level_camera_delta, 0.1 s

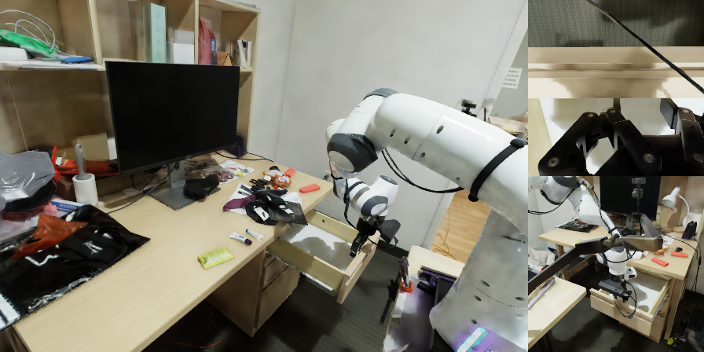R 451 716 909, -8 99 6, -62 0 -79, 50. Camera 590, 4 42 91, 99 -10 0

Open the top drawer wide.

R500496500500500500501
